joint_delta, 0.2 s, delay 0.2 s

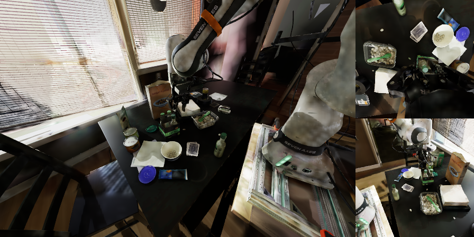R joints 8 8 2 -132 1 138 29, 504 88 212, -5 1 -100, 33 94 -1, 51. Camera 193 497 541, 50 -63 -59, -80 -60 -4

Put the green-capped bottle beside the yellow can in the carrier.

R502388511389511448422499
